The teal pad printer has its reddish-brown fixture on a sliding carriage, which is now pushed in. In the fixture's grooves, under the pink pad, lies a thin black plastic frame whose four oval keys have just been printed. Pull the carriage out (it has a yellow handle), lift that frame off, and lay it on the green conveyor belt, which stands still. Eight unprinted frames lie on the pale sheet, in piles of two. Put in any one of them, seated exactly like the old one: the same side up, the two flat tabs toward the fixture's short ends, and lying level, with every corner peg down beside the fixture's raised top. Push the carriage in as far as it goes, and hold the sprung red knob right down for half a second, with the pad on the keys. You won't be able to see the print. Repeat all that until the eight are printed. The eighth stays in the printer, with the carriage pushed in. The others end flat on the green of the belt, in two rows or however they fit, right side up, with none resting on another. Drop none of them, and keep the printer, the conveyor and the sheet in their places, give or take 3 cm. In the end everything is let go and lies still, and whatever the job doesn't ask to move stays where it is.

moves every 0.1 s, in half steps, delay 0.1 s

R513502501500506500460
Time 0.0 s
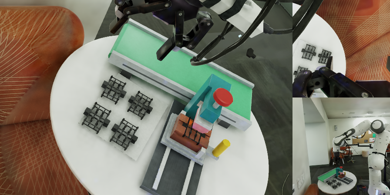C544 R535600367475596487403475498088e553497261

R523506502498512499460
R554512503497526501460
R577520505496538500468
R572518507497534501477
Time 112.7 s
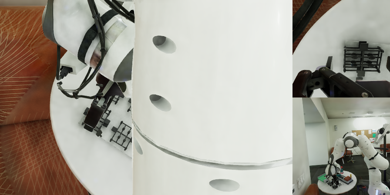C544 R541673386501600499534501594088e514521316

R504502511
R501500512
R501500512
R501500512
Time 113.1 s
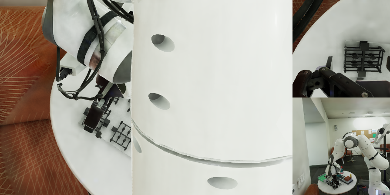C544 R541673386501600499534501594088e514521317

R503502508
R502502505
hold
hold
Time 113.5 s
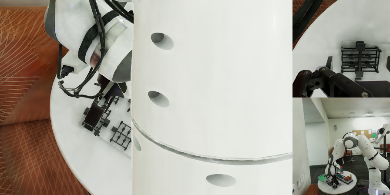C544 R542673387500600500536500593088e514521317

hold
hold
hold
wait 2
R499498497500500500460
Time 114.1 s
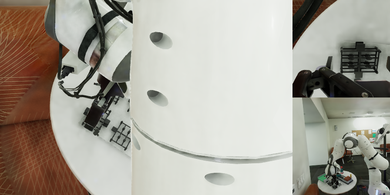C544 R542674388500600500535500594088e514522317

R499498497500500500460
R499498497500500500460
R499498497500500500460
R499498497500500500460
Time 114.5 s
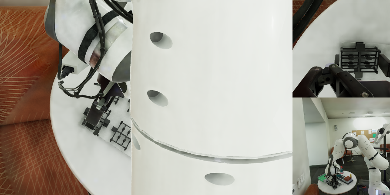C544 R542674388500600500535500594065e514522317

R499498497500500500460
R499498497500500500460
R499498497500500500460
R499498497
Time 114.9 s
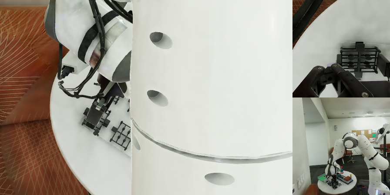C544 R542674388500600500535500594062e514522317

R499498497
R499498497
hold
R499490497
R500480496
R506464492
R510448487
R538430471
R561416456
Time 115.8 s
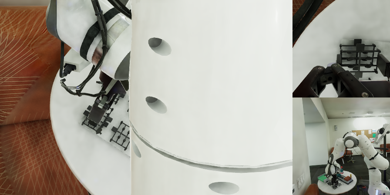C544 R543670388501600501534499594062e514520315

R573420444
R572428436
R565438436
R540458452
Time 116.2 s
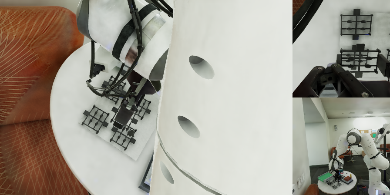C544 R555660382502600500535499594062e520512308

R539464454
R545466455498496504490
R561464449
R546470462
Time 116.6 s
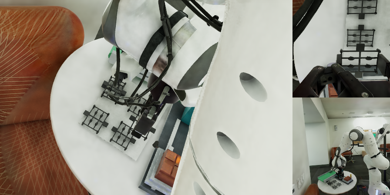C544 R564656375502600499536500593062e527507303

R549478461
R552484460503496504490
R566488454
R553490467
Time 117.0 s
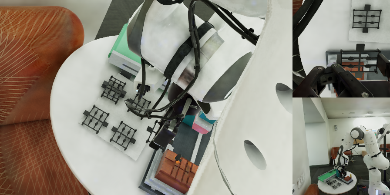C544 R572654368501600498535501594062e532504300

R556498471
R556506475504496500490
R559510477
R552510483
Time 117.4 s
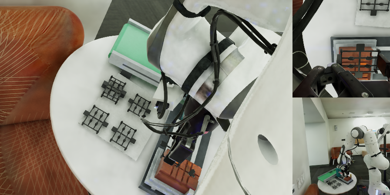C544 R580655362500600497534502594062e536503299

R542516491
R532518497
R527522499
R527522499
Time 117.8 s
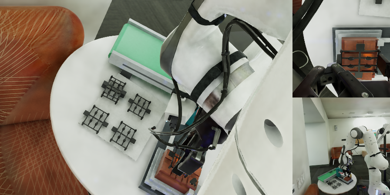C544 R585657359498600499534502594062e539504301

R527520499
R526516501503500495490
R524516505503500495490
R521518508503500495490
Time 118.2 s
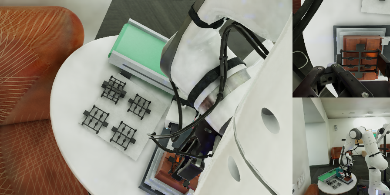C544 R586659357497600499534502594062e540505303

R520518509501498494490
R521514512501498494490
R523510513501500494490
R523506513502500492490
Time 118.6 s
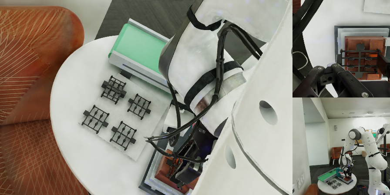C544 R585661357497600499534502594062e540506305

R523502513502500492490
R520502514503500495490
R518502513503500495490
R517502510
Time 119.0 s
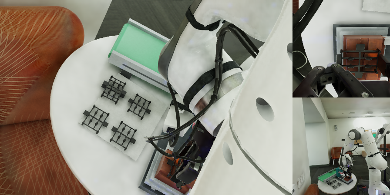C544 R586662357498600500534501594062e540506306

R513502506
R507502503
hold
hold
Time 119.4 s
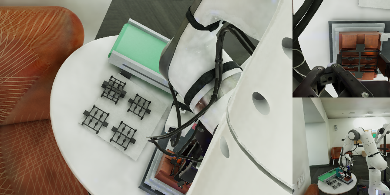C544 R588662358500600500534500594062e540507307

hold
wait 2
R499502502
R499506502
R499510502
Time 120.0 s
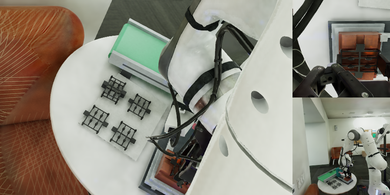C544 R588662359500600500534500594062e539507307

R500512500
R502510501
R502506501
R502504501
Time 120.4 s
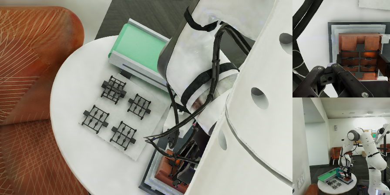C544 R588664359499600500534500594062e540508309

hold
hold
hold
hold
R500500500500500500523
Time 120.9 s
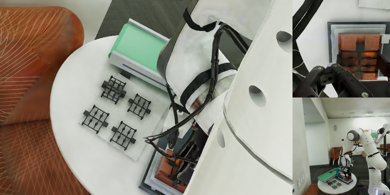C544 R588664359500600500534500594062e539508309

R498500499500500500523
R498500499500500500523
R498500499500500500516
R498490495500500500507
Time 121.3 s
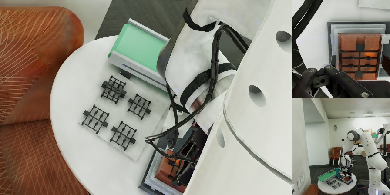C544 R588664359500600500534500594081e539508309

R497480492
R495464491501500503500
R492450489505500504500
R490438478507500512460
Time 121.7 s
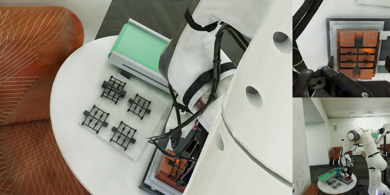C544 R590662359502600500533499594085e540508308

R487430465511502519460
R498446444515502525460
R503464428519502531460
R510482418520500534460
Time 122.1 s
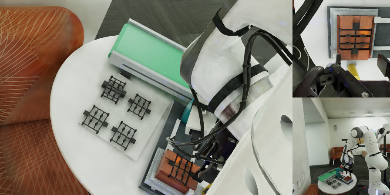C544 R596654356500600505533496594059e545502298

R518490418520498532460
R519504432520498529460
R516516443519498526464
R508536468511496519473
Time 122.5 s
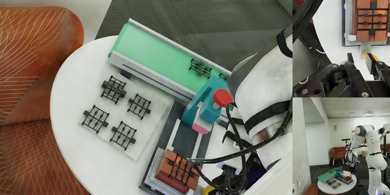C544 R602654343488598514534491593023e554500289

R506554487504496511483
R506564507497496505491
R505572513492494503500
R508558521492496503500
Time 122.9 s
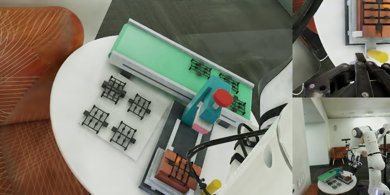C544 R604659341483596520535486593001e553503298

R511540527492496503500
R515520534
R514508540
R518502555
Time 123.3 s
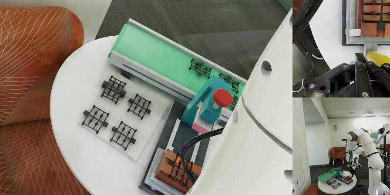C544 R605665345484597517532489594001e551509310

R520500567500504504500
R525500583500504504500
R528500595500504504500
R525502584498504504500
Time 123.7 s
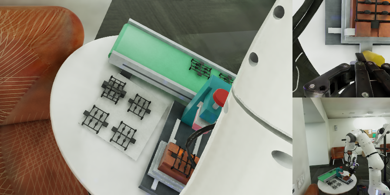C544 R609665354484597518532488594001e550512315

R523502579497504505500
R521502569496504505500
R518502561496502505500
R515500553496502505500
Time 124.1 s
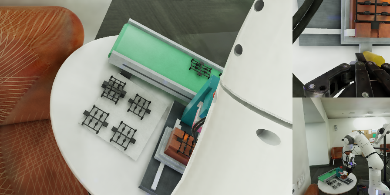C544 R612665365484597519532487594001e550516320

R509500537496502505500
R508500530496502505500
R505498527496502505500
R505496527496502505500
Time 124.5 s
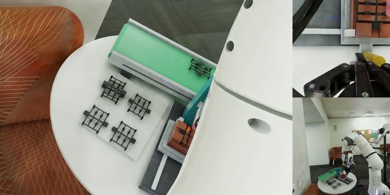C544 R614666370484597519532487594001e550519323

R505496527496502505500
R505496522496502505500
R502492523496502505500
R502488523496502505500
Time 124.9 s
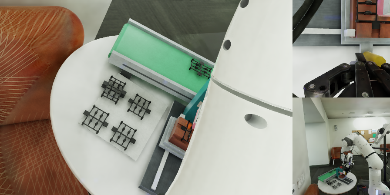C544 R615666373484597519532487594001e550520324

R500488518496502505500
R499488515496502505500
R498490510496502505500
R498490510496502505500
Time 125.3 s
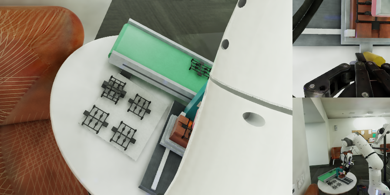C544 R616665374484597518532488594001e550521325

R498490508496502505500
R498490508496502505500
R499492506
R498494504
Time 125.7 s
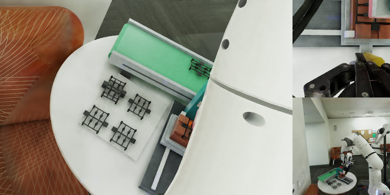C544 R615665375483597517532489594001e550521325

R499496502
R501496503
R501496503
hold
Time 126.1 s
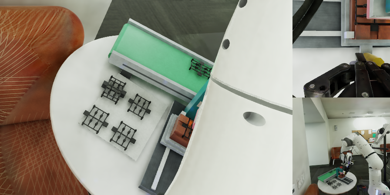C544 R615665375482597516533490594001e550521325

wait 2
R498496490
R494494480
R491482467
R484474453
R478444457
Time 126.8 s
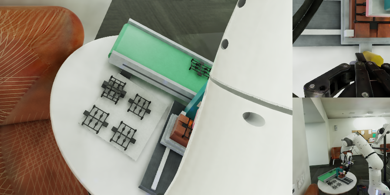C544 R616664374482597516533490594001e550520324

R473418463
R470384475
R465360481505502504500
R459350483506502507500
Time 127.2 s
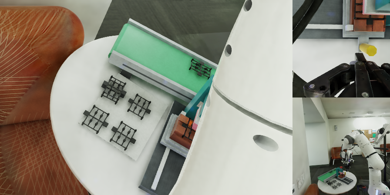C544 R618651372486598514532491594001e548513316

R455350483507502510500
R445370490507500512500
R435388498508500515500
R415424522509500518500
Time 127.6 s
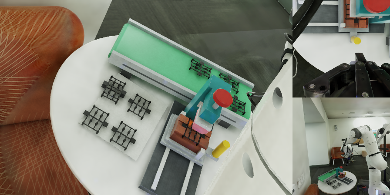C544 R620627372490599513533491594001e551502296

R398450543509498518500
R407476538508496517500
R411496544504496511500
R412506551501496507500
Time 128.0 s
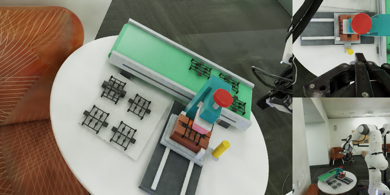C544 R611618378485597517535489593001e559499281

R422510548500496504500
R431520547
R442532544
R457548531
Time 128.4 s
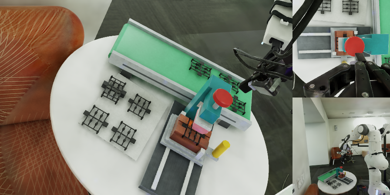C544 R602617385482597518535489593001e556499284

R472560518
R487564505
R496562498
R502558496
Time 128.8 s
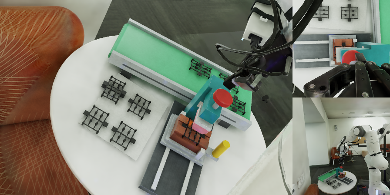C544 R597623389482597517535490593001e548501293

R502554496
R499542497
R498540499
R498538499
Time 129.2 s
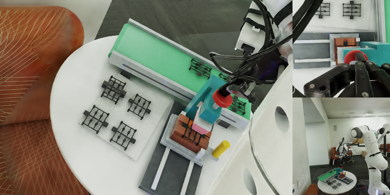C544 R598628388482597516535491593001e545503299

R496540498
R497538496
R497540496
R496542494
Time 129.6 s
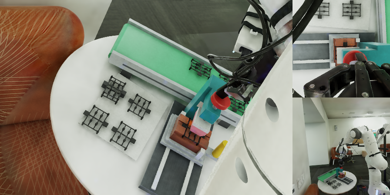C544 R598630389482597517535491593001e545504301

R496538494
R496538494
R497540492
R497536492
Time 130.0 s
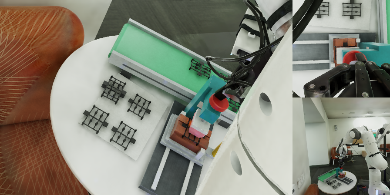C544 R598632389482597517535491593001e544504302

R497534492
R495532491
R495530491
R497530492
R497530492
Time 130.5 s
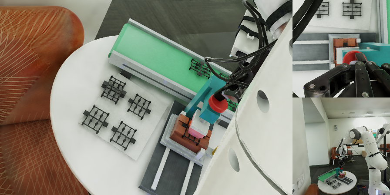C544 R598632389482597517535490593001e544505303

R496528489
R496522489
R496520489
R496520489
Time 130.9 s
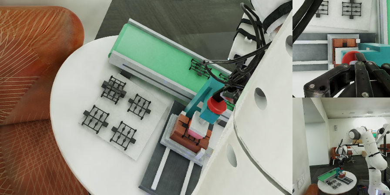C544 R598634389482597518534489594001e544505304

R496520489
R496520489
R496520489
R496520489
R496520489
R496520489
R496520489
R496520489
R496520489
R496520489
R496520489
R496520489
R496520489
R496520489
R496520489
R496520489
R496520489
R496520489
R496520489
R496506489
R496494489
R496462489
R496428489
R505412489
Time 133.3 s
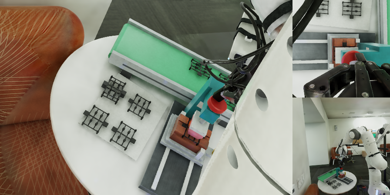C544 R598632389483597517532489594001e544505302

R511408490
R535428492503504508500
R556450493501504512500
R554466492498502510500
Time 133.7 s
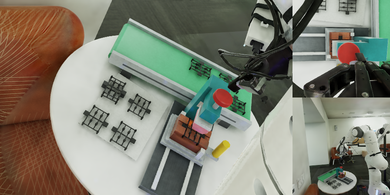C544 R602623390486597518533488594001e547502296

R567482498498500508500
R574492506
R571500509
R566524509
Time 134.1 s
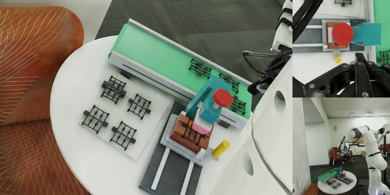C544 R613621389483597519534488593001e549504301

R557546511
R535568510
R518580508
R507584508
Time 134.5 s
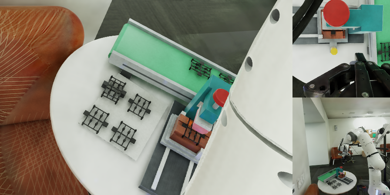C544 R620630389483597518534489593001e549510311

R506554511
R509552513
R509554518
R508564517
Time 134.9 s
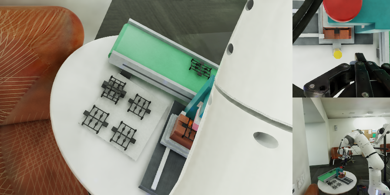C544 R620643388481597516534491594001e550516319

R509548513
R511552514
R509556518
R509548519
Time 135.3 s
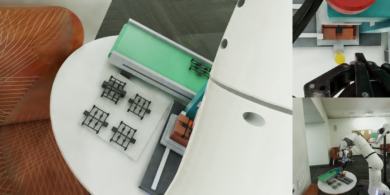C544 R619654388481597516534492594001e551521325

R508542515
R507534512
R505514504
R501496498
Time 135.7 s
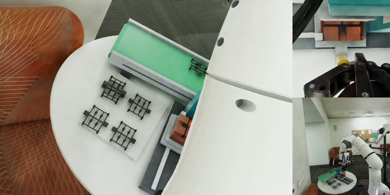C544 R619664387481597515534492594001e552526329

R496482485
R488478470
R477476445
R463474423
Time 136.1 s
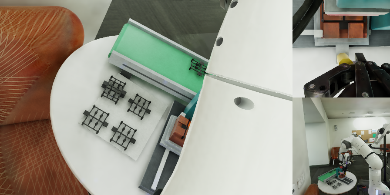C544 R619667385482597515534491594001e552527329

R460474424
R455474417
R453474412
R454474419
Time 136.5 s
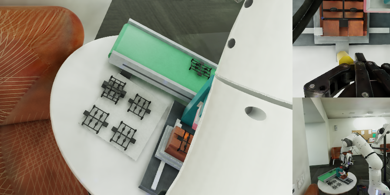C544 R617667375483597516534491594001e552522325

R452474414
R451474411
R456474424
R462474440
